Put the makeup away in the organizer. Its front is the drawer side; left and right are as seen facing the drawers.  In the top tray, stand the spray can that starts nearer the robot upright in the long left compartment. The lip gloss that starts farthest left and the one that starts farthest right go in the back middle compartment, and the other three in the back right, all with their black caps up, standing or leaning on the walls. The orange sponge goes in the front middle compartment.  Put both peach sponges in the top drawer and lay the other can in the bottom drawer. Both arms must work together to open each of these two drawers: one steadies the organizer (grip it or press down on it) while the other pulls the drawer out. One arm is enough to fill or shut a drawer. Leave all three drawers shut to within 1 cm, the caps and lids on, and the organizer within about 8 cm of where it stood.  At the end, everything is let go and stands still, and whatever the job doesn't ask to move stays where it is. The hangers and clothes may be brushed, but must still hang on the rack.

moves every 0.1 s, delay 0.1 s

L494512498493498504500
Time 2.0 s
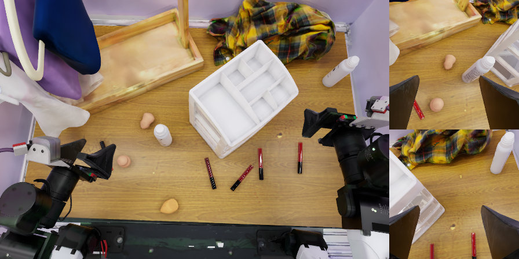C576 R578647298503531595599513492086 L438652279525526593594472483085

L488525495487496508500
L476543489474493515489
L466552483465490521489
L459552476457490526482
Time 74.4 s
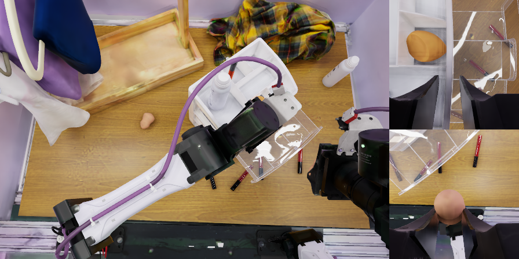C576 R564637267500588547600501497029 L537653291560562551564502423029

R492521572491493500490
R490526562494490501490
R494524533496492501490
R498518513497494500490
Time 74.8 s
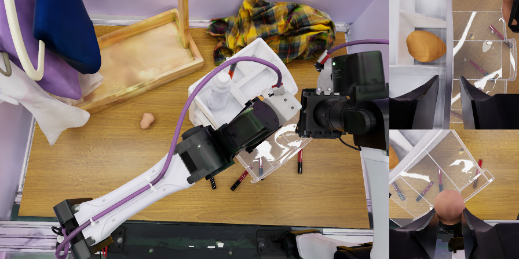C576 R562648290499594535600500503029 L537653291560562551564502423029

R501508500499497500490
R503505495
R504503493
R504502492
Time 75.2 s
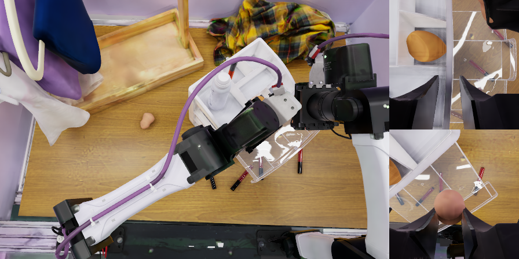C576 R561649292498593536600501504029 L537653291560562551564502423029

R504502492
R504502492
R504501492
R503499493
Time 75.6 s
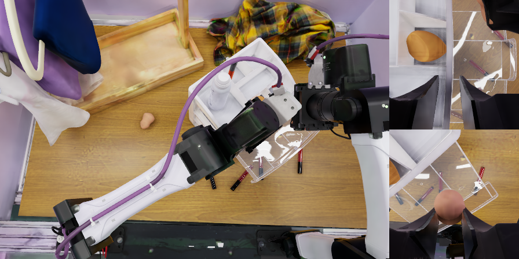C576 R562650291498594535600501505029 L537653291560562551564502423029

R502498494
R501498496
R501500497
R500502498
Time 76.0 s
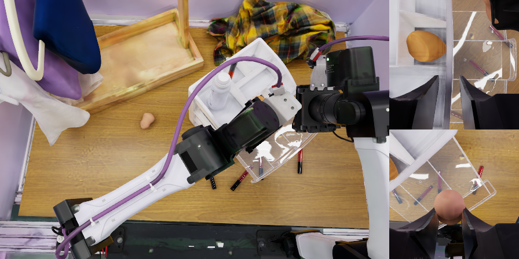C576 R562649290497593536600501506029 L537653291560562551564502423029

hold
hold
hold
hold
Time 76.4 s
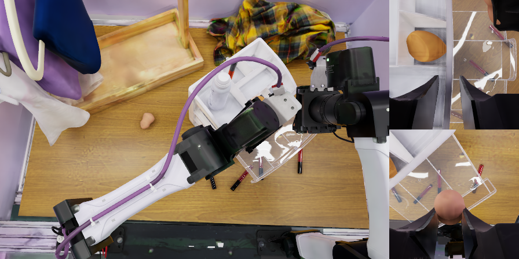C576 R562649289498594535600501506029 L537653291560562551564502423029

hold
R500503504501508500490
R501506507502517501490
R500516511504520501490
R498523515506521501490
R499532512506516500490
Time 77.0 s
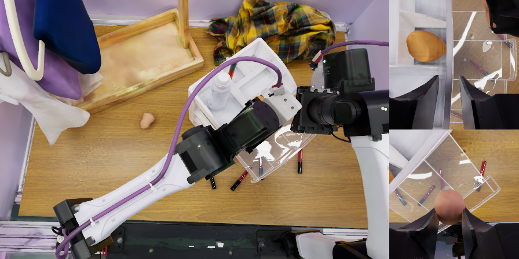C576 R562655289501595532600502492029 L537653291560562551564502423029

R500534508505511499490
R500527505505506499490
R500519504505503499490
R499506508506502499490
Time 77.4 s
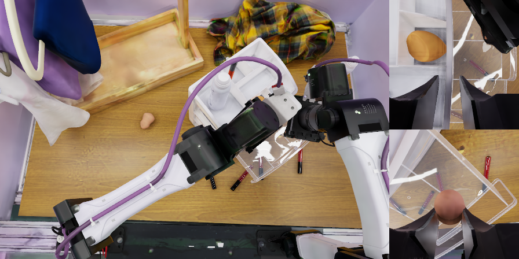C576 R563667288504596529599501484029 L537653291560562551564502423029

R499499508506502499490
R499495509506502499518
R499495507505501499518
R500495506505501498515
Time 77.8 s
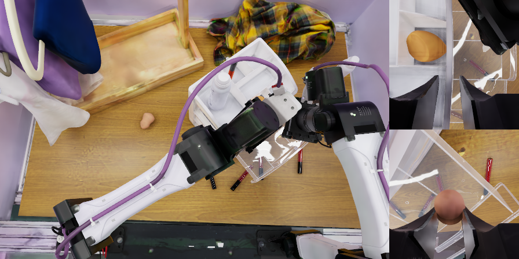C576 R562668288503595530599502484045 L537653291560562551564502423030

R500495506505501498500
R500496505504501499500
R499497503503501499500
hold
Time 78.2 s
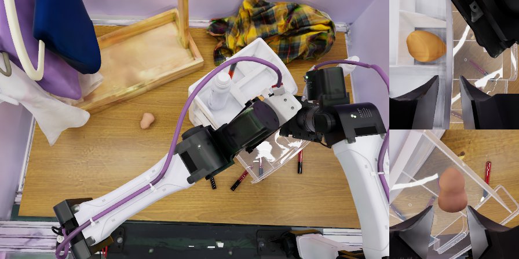C576 R563666290505594534599501483046 L537653291560562551564502423030

hold
hold
hold
hold
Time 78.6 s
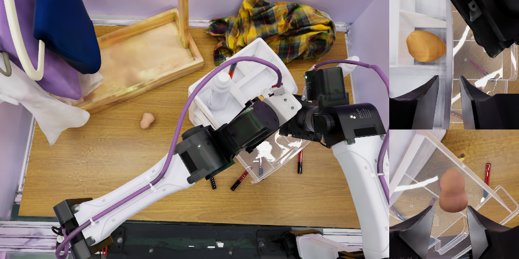C576 R562666290506594534598500483046 L537653291560562551564502423030

R501495493497500500500 L499493499501500499500
R502488487494500499500 L497487498501500498500
R504471489495500501500 L491473493502500496500
R505453493497500502500 L485459488503500494500
R519450503503501506500 L467451480501499495506
R532459506504502509500 L450446472498499496506
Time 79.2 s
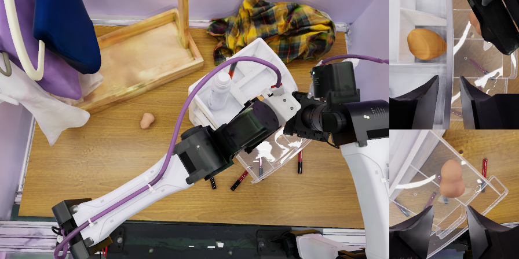C576 R563654290504592538598502482046 L535649290560561552564502423031

R556475507508502512500 L430454472494496499514
R568481510515498514500 L417470475490493502510
R559485518526483512500 L412498488486488506516
R545486527537470508500 L412520497484485509510
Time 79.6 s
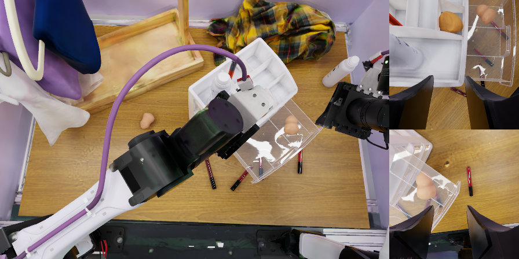C576 R587648291500588547595514472046 L512634287557561555569500428047

R525494532544455500500 L418539508482483510517
R517498538548448493500 L423548513482482511510
R513504534545452489500 L431553517483483510509
R513504529542459488500 L436554519485485509500
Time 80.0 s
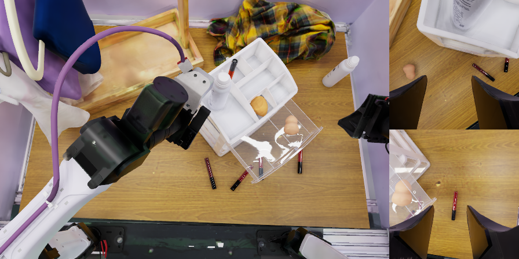C576 R596653294480569569598518511046 L486646294537575554583500444064

R507501521533469490500 L443557521487487507500
R504496513525478493500 L447561524488489507500
R500489510518485495500 L456567527490492506500
R498488507513490497500 L463574530491494505500
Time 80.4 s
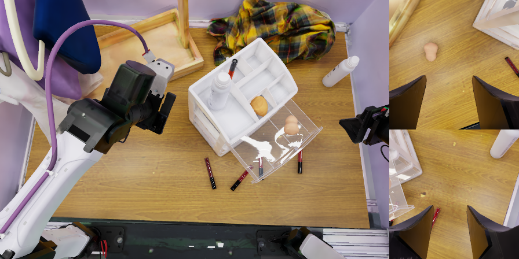C576 R599657297469556577594506533046 L466664303520585549591502459065

R497489505510493499500 L474575523492497503500
R497491504507494500500 L482571516494498502500
R497493503506495501500 L492553506496500500500
R498494503505495502500 L499538501497501500500
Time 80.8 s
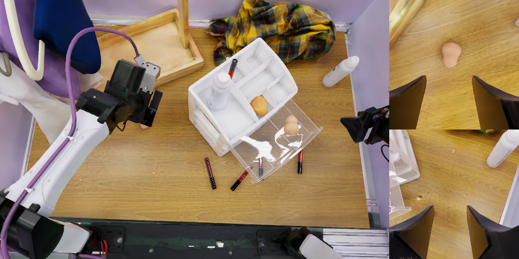C576 R599656298468553579593502537046 L456686308512591540593504465065

R498495502504496502500 L503520500
R499497501502498501500 L503512499
R498498501 L502509497
R499500501 L502509495
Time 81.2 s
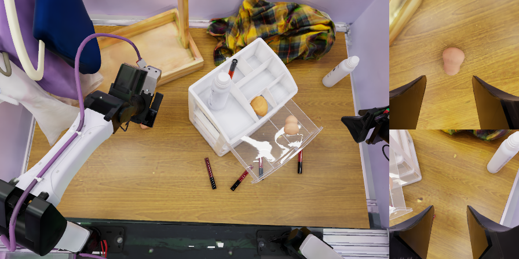C576 R599655298465549580592502539046 L457689309512590541593504464065

L502508495
L501508494498502499500
L501507494
L501505496
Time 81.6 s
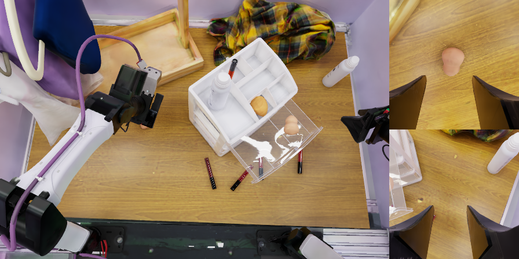C576 R599655298465549580592502540046 L457691308512591540593503463065

hold
hold
hold
hold
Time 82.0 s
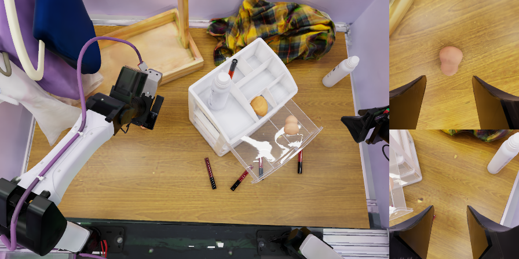C576 R599655298465549580592502540046 L457692307513591539593502463065

hold
L504504505502508499500
L508509511505517498500
L507527510504518499500
L505543508501516500500
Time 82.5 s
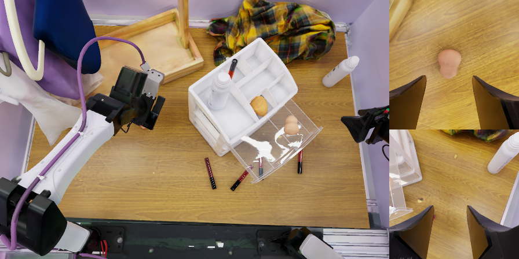C576 R599655298465549580592502540046 L459693309519590540588502453065

L502545503498510501500
L501537502497506501500
L502517504500503500500
L502504505
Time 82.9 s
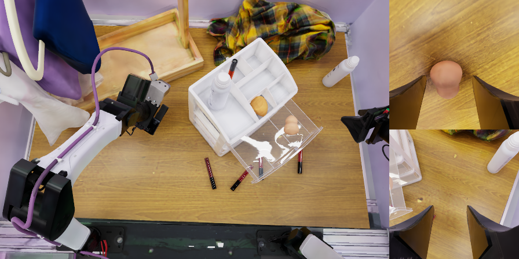C576 R599655298465550580592502539046 L458707308520592534584502446065

L502500504502501499460
L501500502501500499460
L501500501500500499461
L500500500500500499485
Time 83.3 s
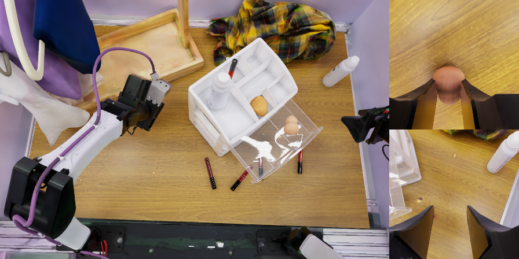C576 R599655298465550580592502539046 L459707309521591536584502446029

L500500500500500500486
L500500500500500500486
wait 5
L498494495497500501490
L496488490495499502490
L499467490496498501490
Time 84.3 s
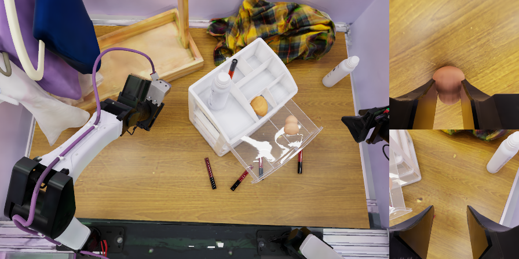C576 R599655298465550580592501539046 L459707308520592534584502446029

L503445493498496500490
L513418497505494498490
L521399498510493495490
L527392490513493494490
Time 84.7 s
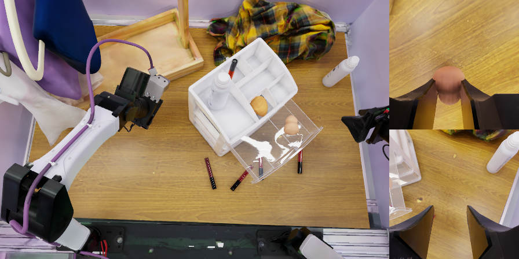C576 R599655298465550580592501539046 L461692309521591536586501448029

L530395483513494493490
L531403476512495493490
L531409472512496492490
L535412470514498491490
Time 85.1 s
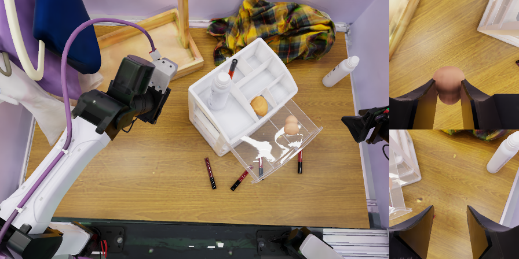C576 R599655298465550580592501539046 L473662305529582549586500448029

L539413469515500489490
L548416469516502487490
L555419471516504486490
L565433473515505487490
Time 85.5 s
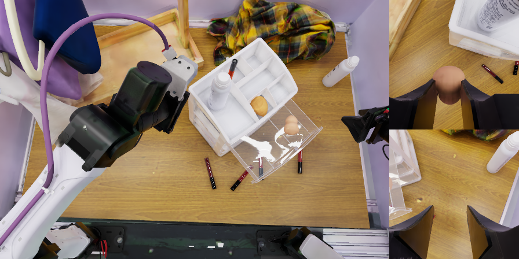C576 R599655298465550580592501539046 L490639296543570557581497442029

L572446477514505487490
L580476485510504492490
L585498493508503495490
L586515498507501497490
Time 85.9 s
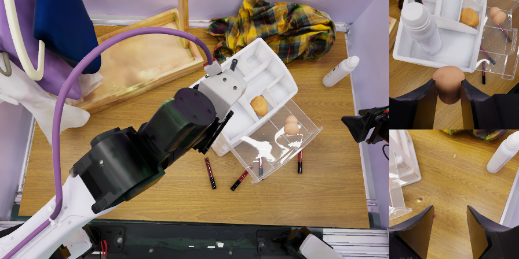C576 R599655298465550580592501539046 L515629286556560558573497432029

L584522499507500497490
L572523497507499497490
L563521496507499497490
L544511498506497496490
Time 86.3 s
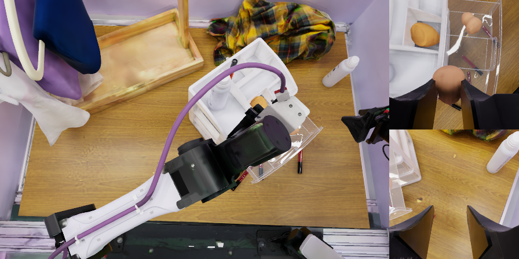C576 R599655298465550580592501539046 L539645282556562555569502427029

L532500500506497495490
L518489504505496494490
L511481505505496493490
L507479505505496493490
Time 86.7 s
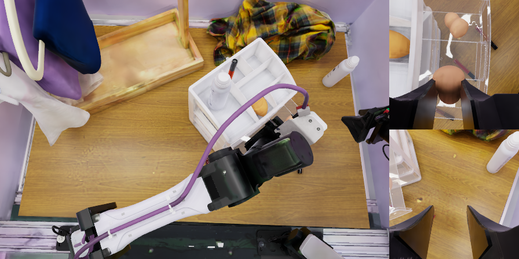C576 R599655298465550580592501539046 L546649281556562555568504427029

L506482504504496494490
L505483504504496495490
L504484504503496495490
L504486503503497495490
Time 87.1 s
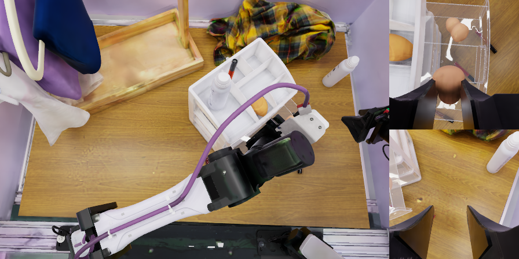C576 R599655298465550580592501539046 L546646282557559557569503428029

L503493501502498497490
L502498499
hold
hold
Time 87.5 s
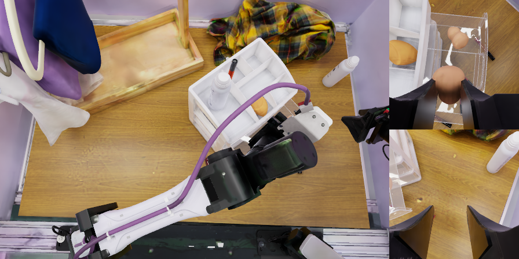C576 R599655298465550580592501539046 L547644282557556560571502430029

hold
hold
hold
hold
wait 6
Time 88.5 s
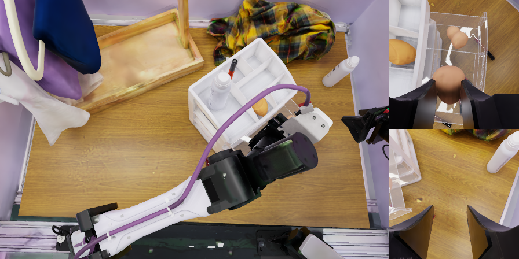C576 R599655298465550580592501539046 L547645282557557559571503430029

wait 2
L503498502501500498490
L507498503502500495490
L508511503502500494490
L508520502502500494490
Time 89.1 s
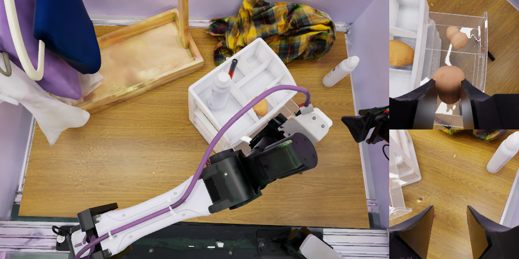C576 R599655298465550580592501539046 L548649283557557559571503430029

L503526499502500495490
L502525499502500495490
L501515499502500495490
L501506499502500496490
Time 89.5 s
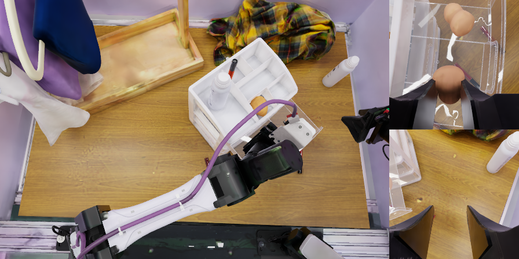C576 R599655298465550580592501539046 L546666282554561558571504430029

L503492500502500495490
L503485500502500495490
L502483500502500495518
L501484499502500496518
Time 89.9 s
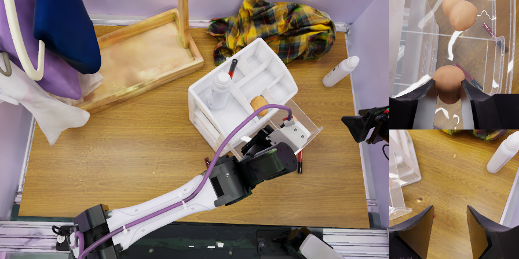C576 R599655298465550580592501539046 L547668282555560559571504430030

L500485499501500496516
L500485499501500497500
L500487499501500497500
L500492499
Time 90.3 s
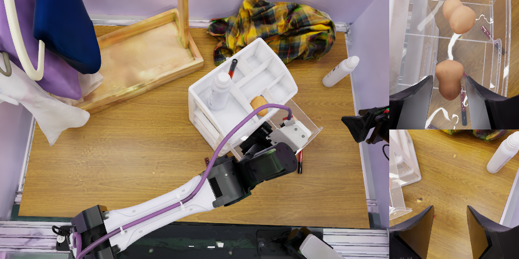C576 R599655298465550580592501539046 L547665282556558559571503430046

L501496499
hold
L500503499
L500503499
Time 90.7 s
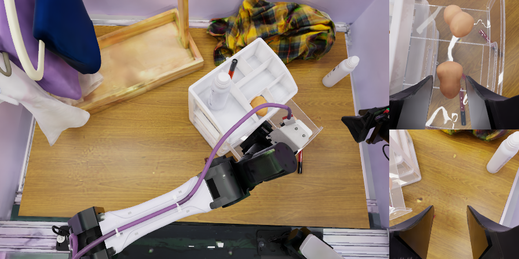C576 R599655298465550580592501539046 L547663282557556559571502430046

L500503499
L500503499
L500503500
L500503500
L500503500
L500503500
L500503500
L500503500
L500503500
L500503500
R499501491501496498500 L495500498498500504500
R498502483502493496500 L490497495497500506500
R489501466506490496500 L487477492497501506500
R482498451510488497500 L487454490498503504500
R460495443514484504500 L477437489498507501500
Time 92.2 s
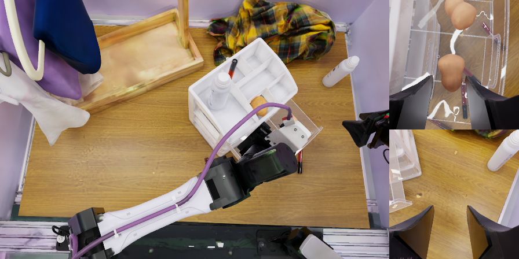C576 R599655292464549579590497543046 L545660281555560558571504430046

R442493445516480511500 L465436486498511501500
R438500460515480514500 L439448483497514503495
R443507472513482515500 L422449485497515502495
R456517486509488513500 L408457487499513501493
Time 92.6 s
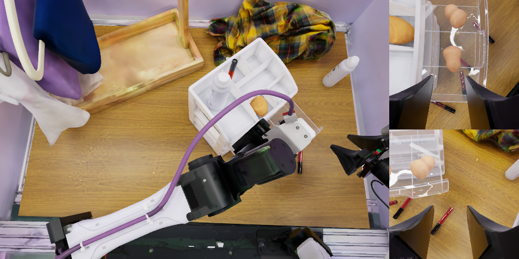C576 R584654278449535579583496555046 L533643276561560551564501423042

R466524496505492511500 L405467485500513501500
R474520501503494507500 L416484481501512501500
R479512503502495505500 L428494480501510501500
R489502509503499503500 L450501484500508502500
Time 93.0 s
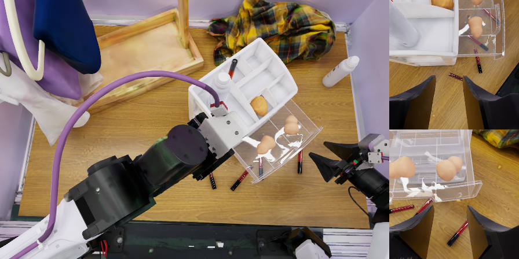C576 R576660277442529576580501560046 L503631274566557549560501420039

R494499513503502502500 L466504489500506502500
R493499520503504501500 L484506494499505502500
R490500526502505500500 L493510497498504503500
R483503531501504500500 L498507499498503503500
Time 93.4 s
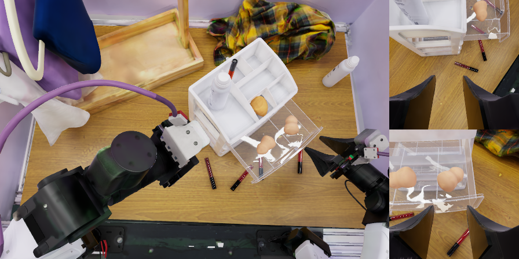C576 R573658281441526577580500561046 L495631271567556548558501418039

R478504535501504500500 L499505499499503503500
R476505537501504501500 L498505500499502503500
R476505539501505501500 L499505500499502502500
R477507538500505501500 L499504500
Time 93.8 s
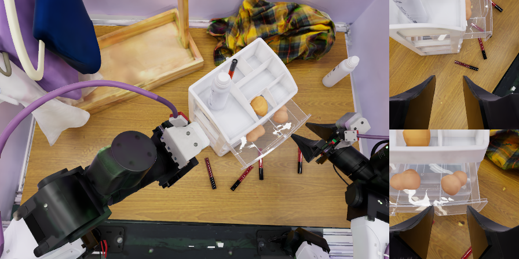C576 R563658291439525575578500563046 L495631271567557547557502418039

R477507538500505500500 L500503501
R480505533500504500500 L500503501
R482498531503503499500 L501503501
R489491525505503499500 L501502501
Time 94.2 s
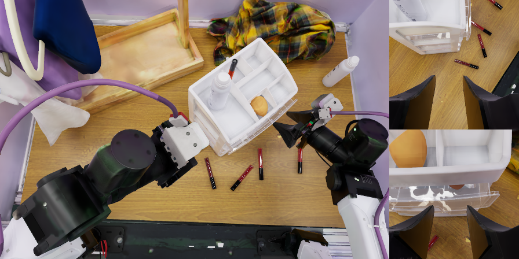C576 R554664299438530573577506563046 L494632271567558546556502417039

R492489520506503499500
R498489514506503499500
R500489511506502499500
R500489510506502499500
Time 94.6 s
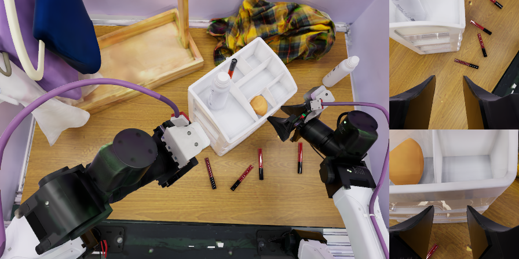C576 R552664302439530573578506563046 L495632271567558546556502417039

R500489509506502499500
R500489509506502499500
R500489508506501499500
R500490508506501499500
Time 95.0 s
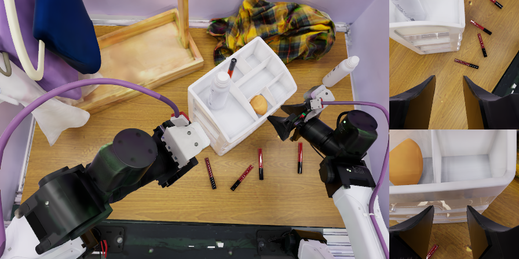C576 R552664303439530574578505562046 L495632271567558546556502417039

R500491506505501499500
R500493504504500499500
R500495502
R500497501
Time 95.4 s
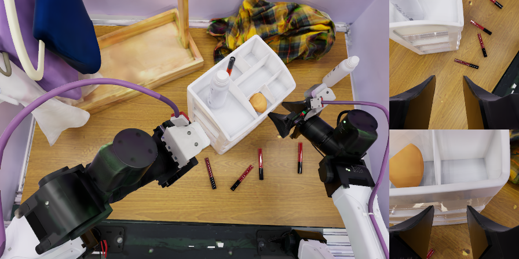C576 R553662304440527576579502562046 L495632271567558546556502417039

hold
hold
R500502498
R500502498
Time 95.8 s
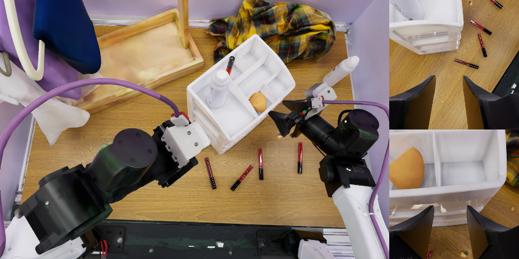C576 R553661305440526576579501562046 L495632271567558546556502417039

R500502498
R500502498
R500502498
R500502498
R500502498
R502505489497498501500
R505507480495497502500
R515511472488502506500
R525515466482509510500
R527524465470518518500
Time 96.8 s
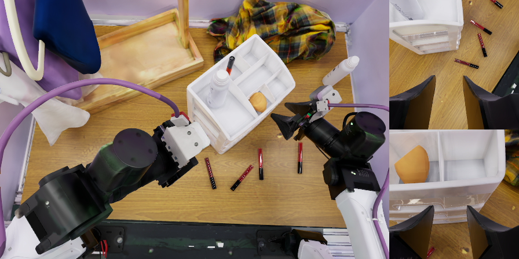C576 R556658301440526576579504561046 L495632271567558546556502417039

R523533465460524525500
R518540467452529531505
R518541470448534534505
R519537473447539535508
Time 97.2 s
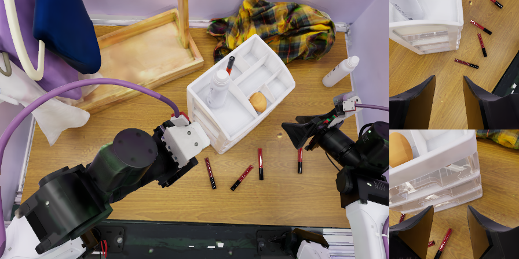C576 R563663294450538578585539535050 L495632271567558546556502417039

R519531476448543534500
R519527478450545533507
R519526477451547532500
R520526476452549531506
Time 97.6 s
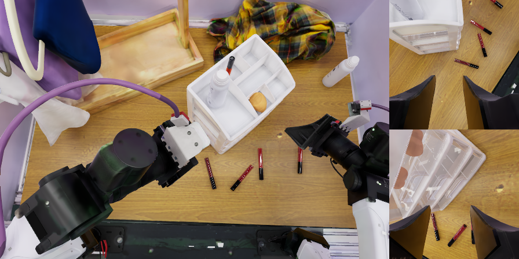C576 R567668290464556574570569482058 L495632271567558546556502417039

R520526475452551530500
R520526474453553528506
R521525473454554526505
R521526471455556524507
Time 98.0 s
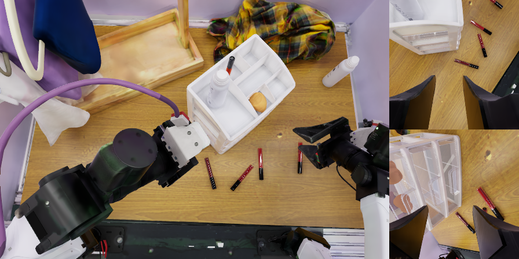C576 R573672286476575562531566432065 L495632271567558546556502417039

R522526470455557522500
R523527468456558519506
R524527466456559517500
R526528466459558513500
